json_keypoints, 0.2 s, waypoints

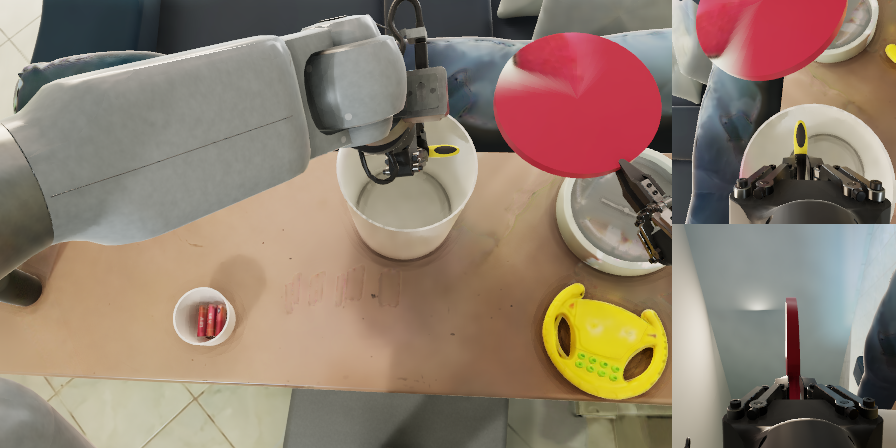R 456 -216 244, 80 60 0, 0 0 -100, 14. L 467 14 218, 27 -27 -92, -96 -18 -23, 13. Camera 156 19 876, 29 13 -95, 15 -98 -9
{"right": {"points": [360.3, -287.6, 243.8, 456.4, -215.8, 261.0, 456.4, -215.8, 226.6]}, "left": {"points": [434.1, 47.1, 328.9, 451.2, 11.5, 214.4, 482.9, 17.5, 222.1]}}

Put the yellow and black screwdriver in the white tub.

{"right": {"points": [360.2, -288.0, 244.6, 456.0, -215.8, 254.6, 456.1, -215.9, 234.6]}, "left": {"points": [463.1, 52.0, 180.7, 477.1, 15.8, 66.7, 496.5, 19.1, 69.8]}}
